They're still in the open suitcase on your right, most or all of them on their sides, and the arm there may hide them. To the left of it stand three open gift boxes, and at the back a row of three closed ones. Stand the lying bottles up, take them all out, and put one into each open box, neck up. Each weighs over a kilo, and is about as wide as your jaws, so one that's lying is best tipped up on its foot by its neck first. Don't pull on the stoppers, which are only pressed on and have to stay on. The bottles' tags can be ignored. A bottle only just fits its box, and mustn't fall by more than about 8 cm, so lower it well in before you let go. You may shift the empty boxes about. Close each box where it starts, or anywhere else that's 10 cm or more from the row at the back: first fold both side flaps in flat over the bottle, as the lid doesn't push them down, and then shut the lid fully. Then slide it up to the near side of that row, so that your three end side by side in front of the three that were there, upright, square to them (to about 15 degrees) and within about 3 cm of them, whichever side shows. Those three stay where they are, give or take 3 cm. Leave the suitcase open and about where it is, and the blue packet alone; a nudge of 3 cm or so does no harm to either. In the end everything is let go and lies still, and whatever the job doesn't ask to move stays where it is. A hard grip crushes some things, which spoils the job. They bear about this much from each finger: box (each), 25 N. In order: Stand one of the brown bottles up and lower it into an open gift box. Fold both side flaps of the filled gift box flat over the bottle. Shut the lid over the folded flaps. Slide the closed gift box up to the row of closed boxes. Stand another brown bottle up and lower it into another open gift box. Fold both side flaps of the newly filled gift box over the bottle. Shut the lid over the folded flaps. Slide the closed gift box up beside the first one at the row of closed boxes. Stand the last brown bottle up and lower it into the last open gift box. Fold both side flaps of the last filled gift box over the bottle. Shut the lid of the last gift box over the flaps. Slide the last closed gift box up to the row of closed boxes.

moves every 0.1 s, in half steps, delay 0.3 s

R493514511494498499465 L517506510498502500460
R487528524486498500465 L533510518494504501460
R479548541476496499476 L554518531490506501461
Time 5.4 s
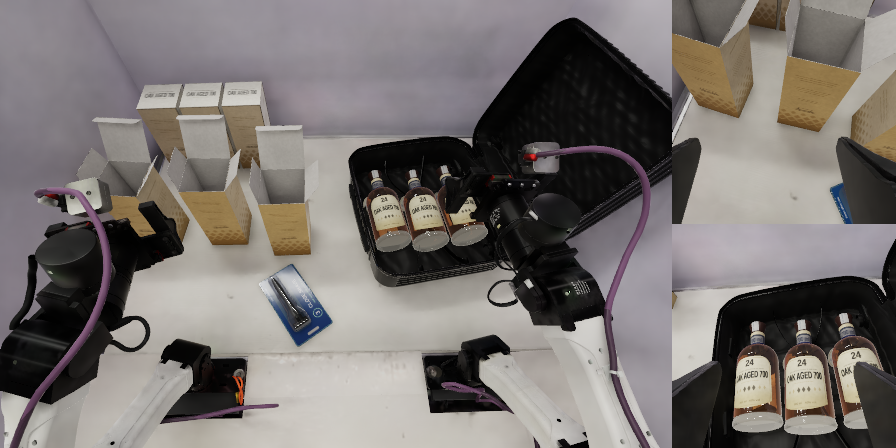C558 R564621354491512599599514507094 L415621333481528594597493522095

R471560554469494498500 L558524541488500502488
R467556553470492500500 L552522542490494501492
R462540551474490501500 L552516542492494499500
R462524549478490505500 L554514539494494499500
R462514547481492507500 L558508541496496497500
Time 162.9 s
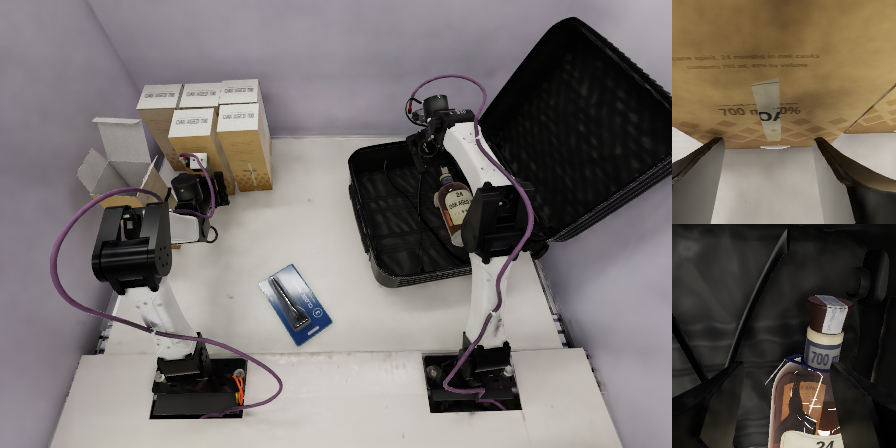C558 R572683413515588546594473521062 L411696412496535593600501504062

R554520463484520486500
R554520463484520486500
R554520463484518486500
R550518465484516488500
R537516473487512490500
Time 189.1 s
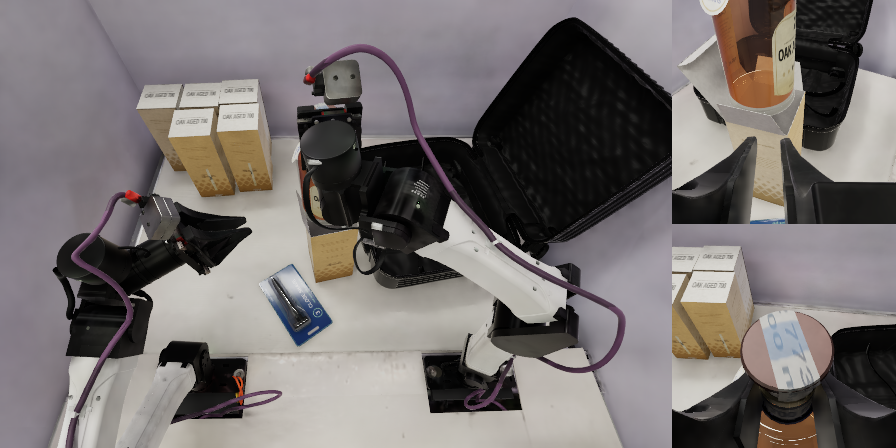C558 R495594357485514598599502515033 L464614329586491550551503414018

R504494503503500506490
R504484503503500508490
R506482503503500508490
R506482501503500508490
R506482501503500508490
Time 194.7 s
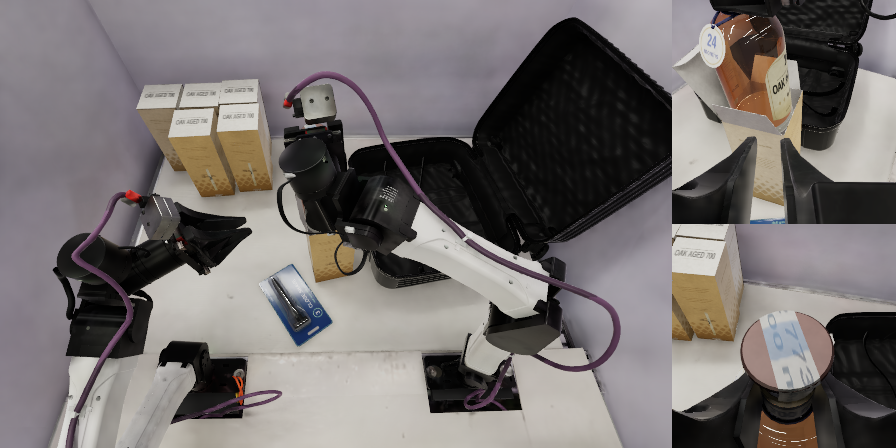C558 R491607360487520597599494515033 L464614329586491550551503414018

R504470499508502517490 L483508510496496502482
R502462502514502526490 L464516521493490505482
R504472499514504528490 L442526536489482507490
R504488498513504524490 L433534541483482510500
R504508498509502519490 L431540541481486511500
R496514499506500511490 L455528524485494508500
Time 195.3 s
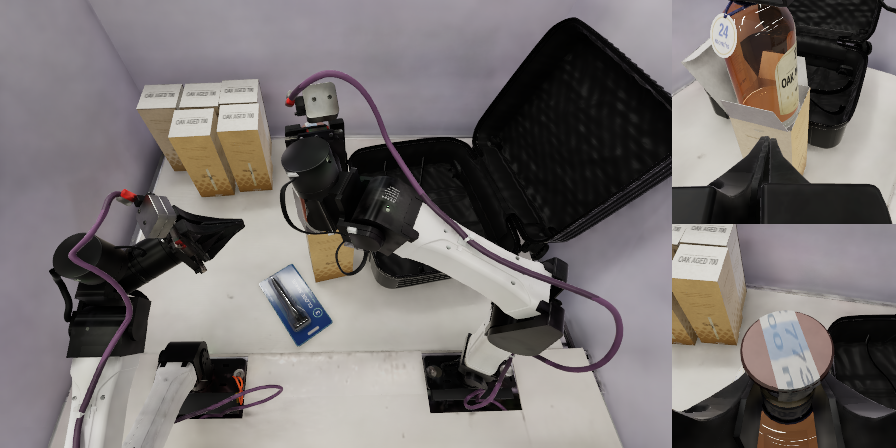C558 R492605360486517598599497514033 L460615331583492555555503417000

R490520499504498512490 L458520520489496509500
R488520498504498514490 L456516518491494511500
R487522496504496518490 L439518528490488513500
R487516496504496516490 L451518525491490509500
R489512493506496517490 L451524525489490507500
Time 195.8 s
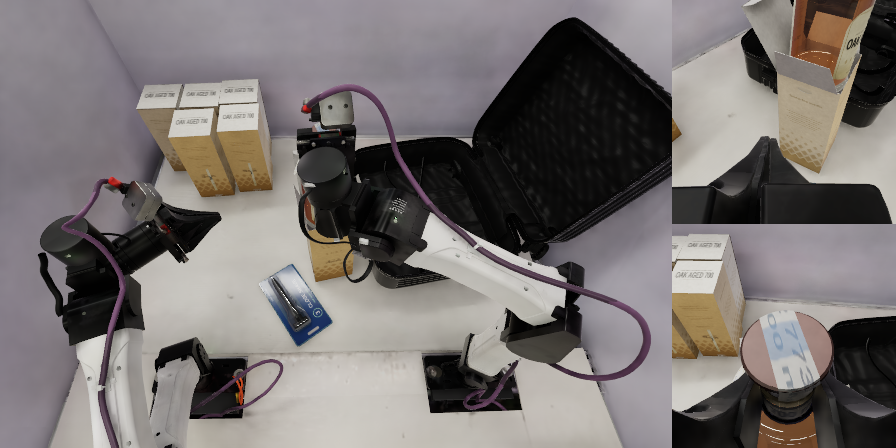C558 R495606360489513599599501511033 L448622340575503566566498425000

R487510494507496519490 L449524523489490509500
R487514492507496521490 L435520531489484511500
R485508492507494519490 L451514525491490509500
R481516494507494519490 L453524526491490507500
R479524495507492519490 L447526529491486511500
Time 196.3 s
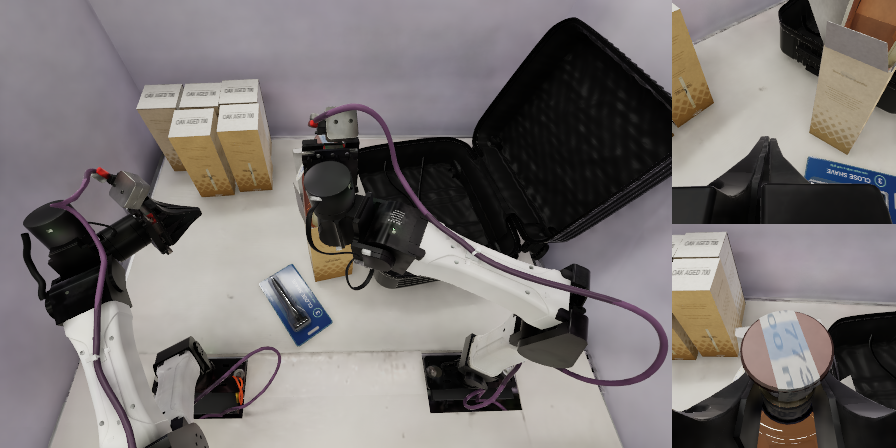C558 R496611360489511599599504510033 L435627346566512574574497433000

R477528493505492520490 L440524534491482511500
R473552495502488514490 L443530540492482513500
R466578498499486508490 L449540541493484511500
R462584501499486504490 L462534533495486511500
R450592519496486499490 L476544535499490508500
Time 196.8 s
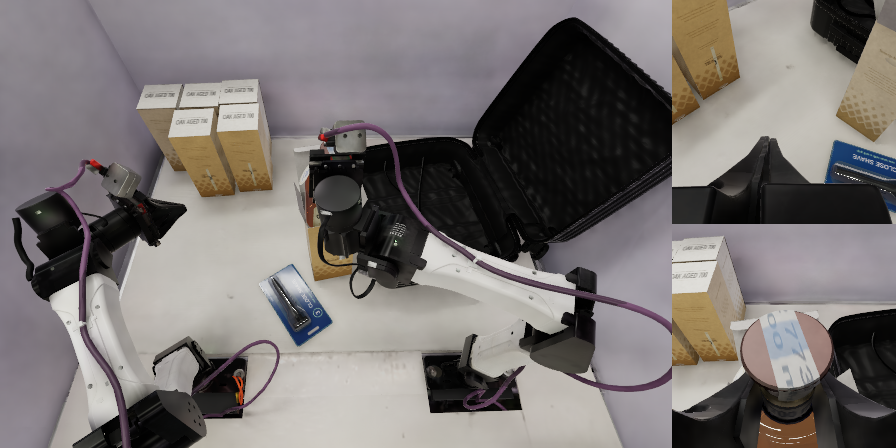C558 R498614359490507599599507509033 L426634353560521577580495440000

R444584534496486499490 L489556538501492508500
R442558534499486506490 L494546531502496504500
R432562551499488506490 L502548534
R426570564496490502490 L505544538506498501500
R431566557496490501490 L508538533
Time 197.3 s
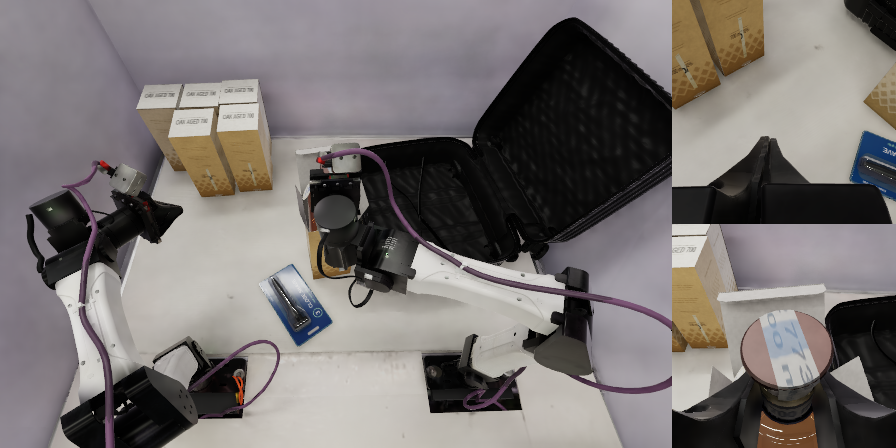C558 R497625359490509599599504509033 L420645358553528580584495446000

R417558561496488502490 L505520526
R407534558499488506490 L496494519506496501500
R388506555502488514490 L498488512
R375492550504488518490 L501492508
R397488533504488518490 L505494505
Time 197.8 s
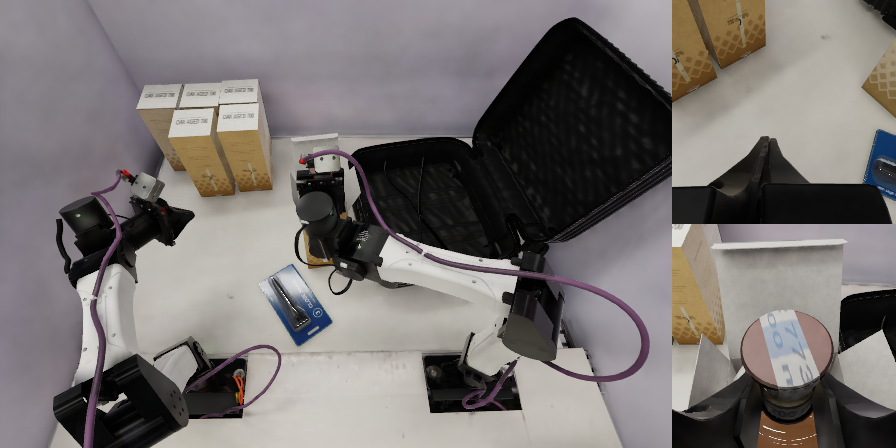C558 R492638368493513599600499508033 L421654363553528580584496446000

R400496525502488516490 L506496503
R398502519502490512490 L504496503
R405504514499490510490
R394508510499490508490
R390514506497490506490
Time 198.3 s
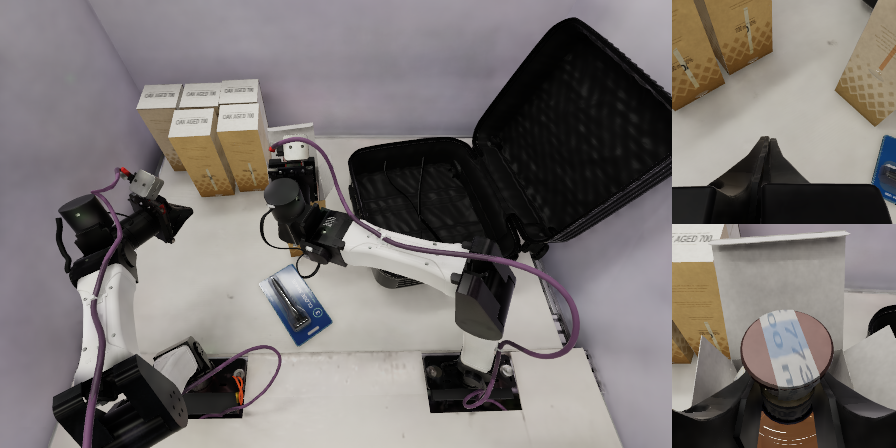C558 R478638376492511599600501508033 L421653364552527581585498447000

R406512506497492506490
R402514509497490506490
R402518507497492506490
R420516506497492504490
R428520503497492506490
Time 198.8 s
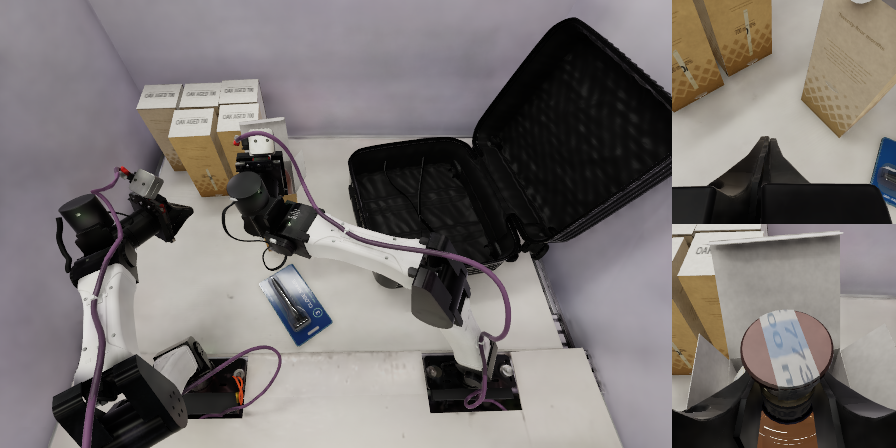C558 R463638380492510599600502508033 L421652364552527581585497447000

R439526496496492502490
R451528496496492499490
R463530495496492501490
R475534491494492499490
R479534493494492499490
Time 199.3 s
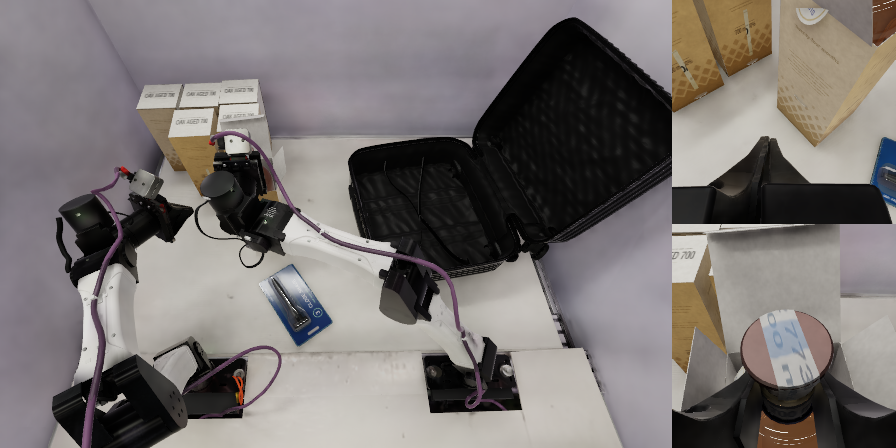C558 R452640382492510599600503507033 L421652364552527581585497447000

R479536493496492499490
R479540495496492501490
R477544495496492501490
R477546495494492501490
R479536495496492502490
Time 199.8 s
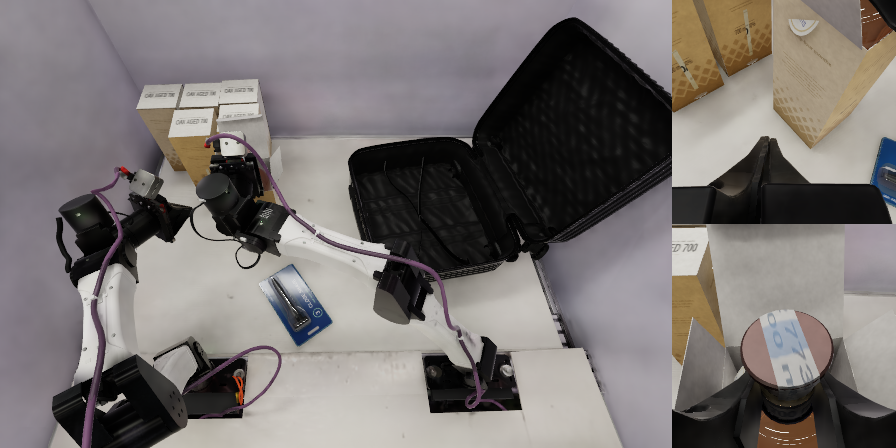C558 R451642382492511599600501508033 L421652364552527581585497447000

R479530495496492502490
R477530495496492502490
R479528495497492504490
R479526495497492504520
R477526495497492504520
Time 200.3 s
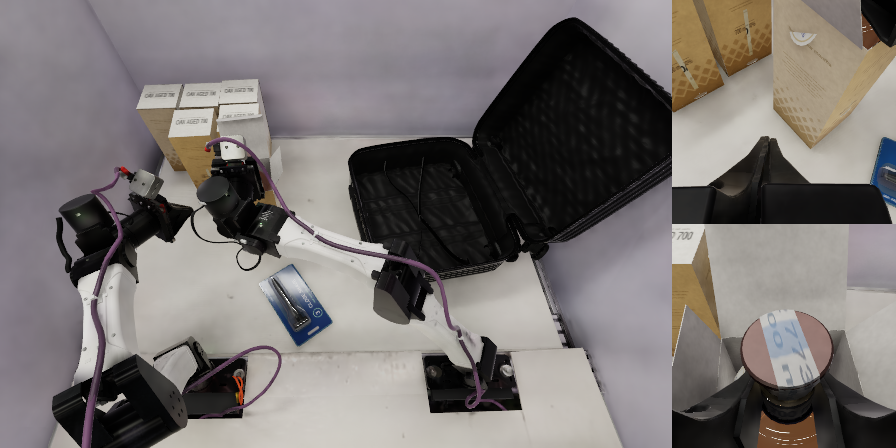C558 R451645382493512599600499508033 L421652364552527581585497447000

R479524495497492504519
R485552492490492487500
R485594494484492470500
R483614496481492462500
R488614498481494460500
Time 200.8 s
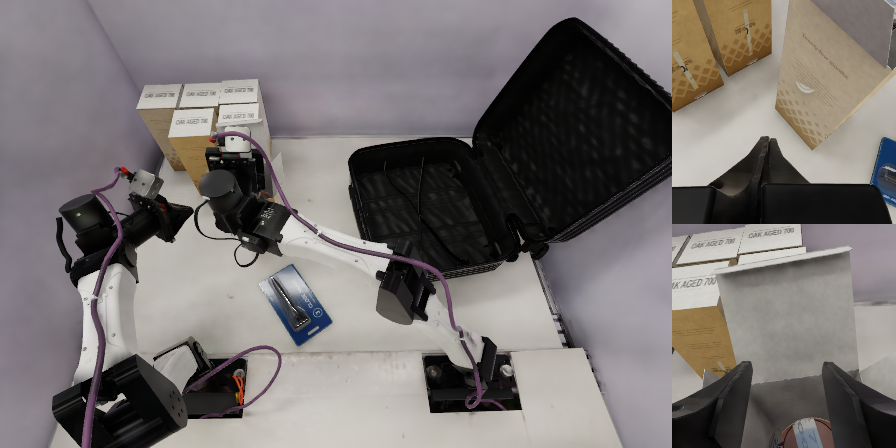C558 R450635382491504600598516508051 L421652364552527581585497447000

R492612499483496460500
R496604501483498462500
R504578499486498470500
R510546497491500477500
R511510494494500487500
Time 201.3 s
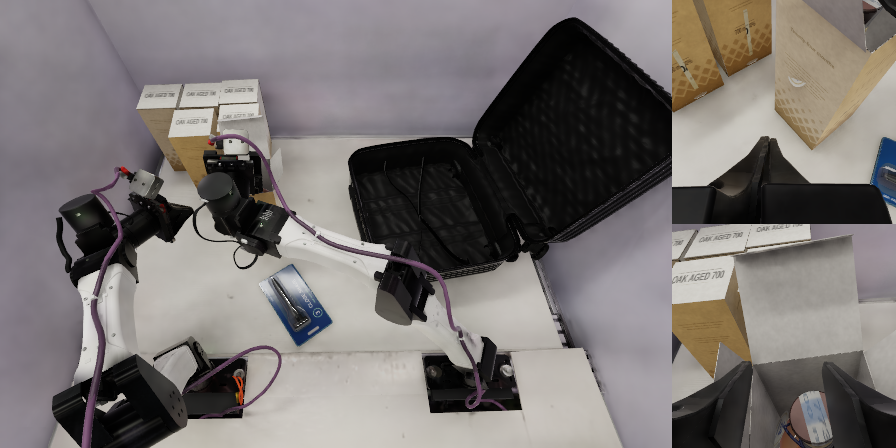C558 R447639381489507599599513511051 L421652364552527581585497447000

R511486493497502492500
R512472482497500492500
R513458474497500492500
R513452446499496494500
R516448419499490496500
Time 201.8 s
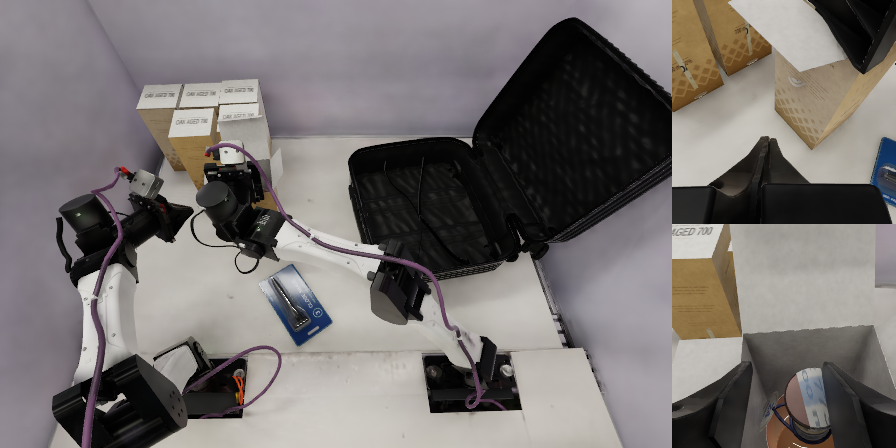C558 R447647381488512599599505511051 L421652364552527581585497447000

R515450427502490500500
R516448421502488504500
R515448426505486509500
R521448429505488509500
R528448424503480510460
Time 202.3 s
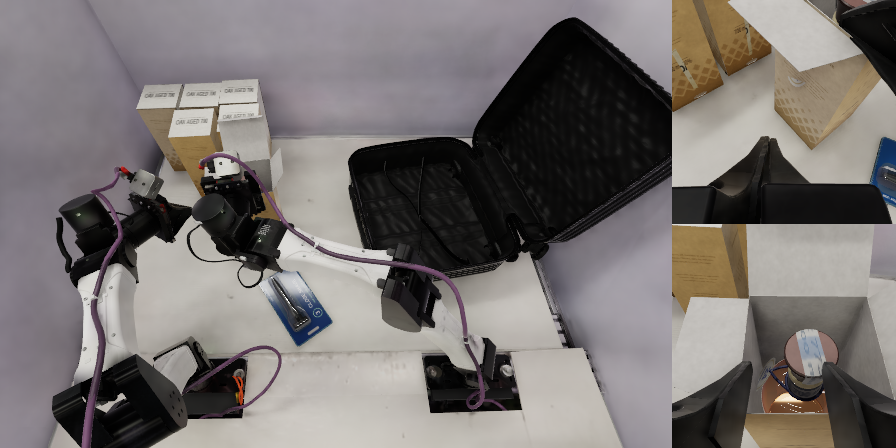C558 R448647371484516597599498517051 L421652364552527581585497447000

R528448422501474510460
R528448448504480512460
R536436479502476516487
R540438501502474516495
R547454508499472510500
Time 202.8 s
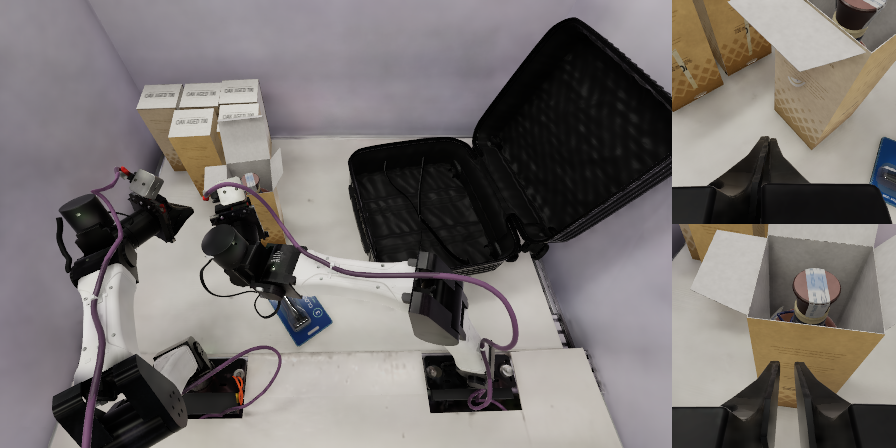C558 R451650356473519594596495529009 L421652364552527581585497447000

R536446515502480512500
R526446517504482514500
R518456512504482514500
R519466508503482510500
R522462513505486509500
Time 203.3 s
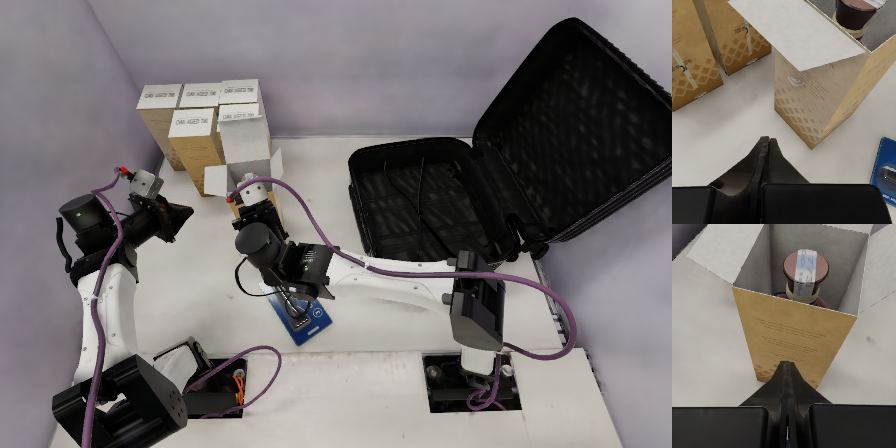C558 R458649353459523588591497542000 L421652364552527581585497447000

R520452514506488511500
R520450512508488513500
R520450514508488513500
R520450512508490513500
R514444512508494513500
